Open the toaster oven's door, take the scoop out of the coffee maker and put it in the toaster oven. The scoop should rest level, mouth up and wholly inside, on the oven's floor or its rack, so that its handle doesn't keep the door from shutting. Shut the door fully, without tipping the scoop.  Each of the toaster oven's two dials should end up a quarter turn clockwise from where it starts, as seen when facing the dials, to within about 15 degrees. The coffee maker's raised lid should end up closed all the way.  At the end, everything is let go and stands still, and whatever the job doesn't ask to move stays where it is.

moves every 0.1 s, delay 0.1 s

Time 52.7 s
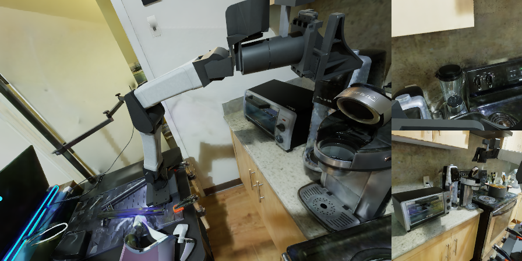C532 R570534335600504494494509401057

R516522496497501500500
R500530496498501503500
R489545496499500508500
R477549495499500511500
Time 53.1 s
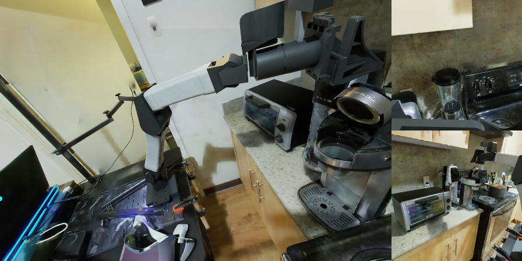C532 R574539333600503493493509401057

R469538492498501508500
R471547492499500510500
R475553493499500510500
R480557495499500511500
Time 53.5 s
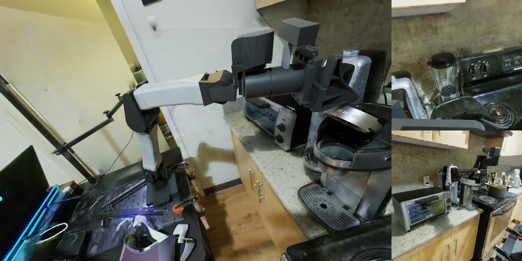C532 R565552330599512492491508401057

R482557497500500511500
R488546499499499508500
R490538500499499507500
R492525500498499504500
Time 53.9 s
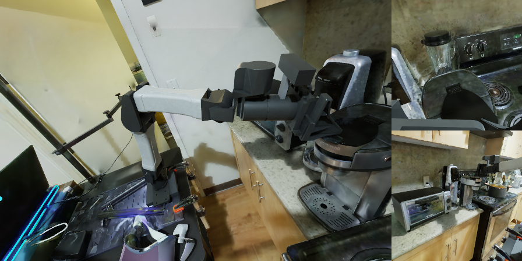C532 R561566329597521492490509401057

R494522501498499503500
R493520502499500504500
R492518502499500505500
R490504502499500505500
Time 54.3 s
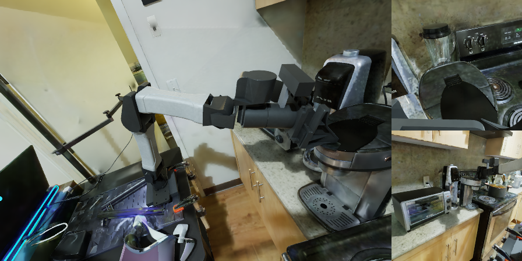C532 R560571329597523492490509401057

R487493503500500505500
R485480503499499503500
R486468501498499498500
R474470502496499495500
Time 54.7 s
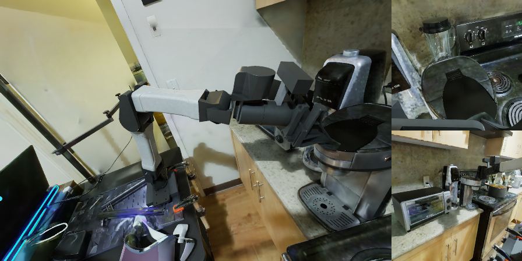C532 R556570330595530493490510401057

R461473504495499493500
R442491507496499495500
R433513508
R443526506499499504500
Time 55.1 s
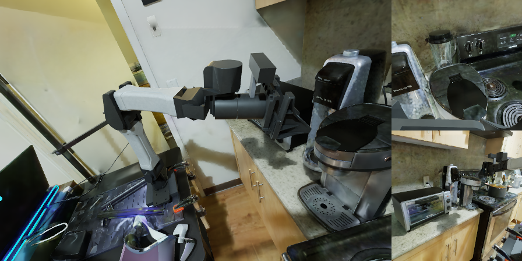C532 R544561330597521492490508401057

R458528504500500505500
R477520504499499504500
R487516503499499503500
R494512502
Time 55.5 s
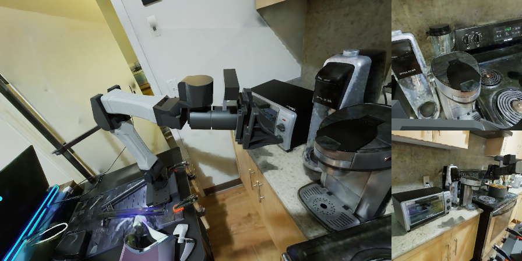C532 R531565331597523492490509401057

R495512502
R495512501
R495512501
R496509501
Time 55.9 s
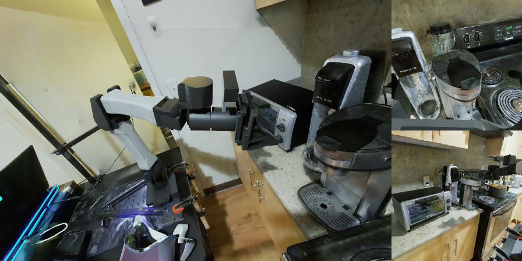C532 R530567332597524492490509401057

R498503500
hold
hold
hold
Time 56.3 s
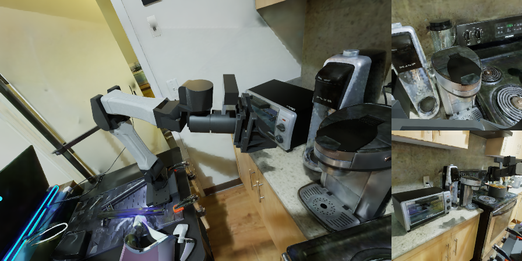C532 R530568332597525493490508401057

hold
hold
hold
hold
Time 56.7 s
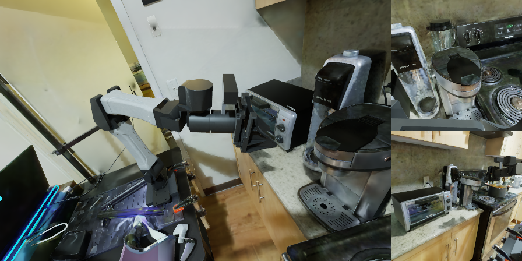C532 R530568332597525492490507401057

hold
hold
hold
hold
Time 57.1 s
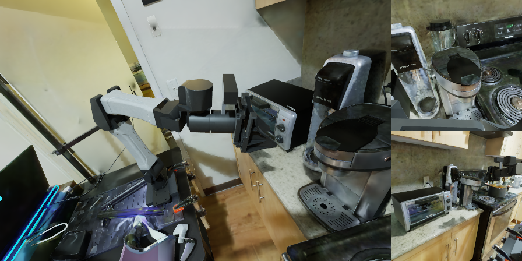C532 R530568332597525492490507401057

hold
hold
hold
hold
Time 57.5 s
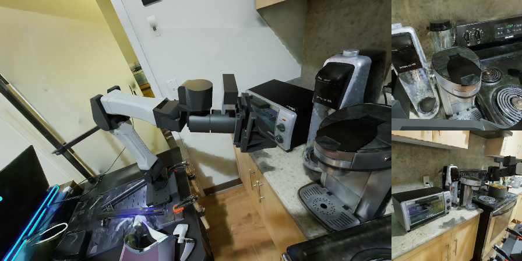C532 R530568332597525492490507401057

done
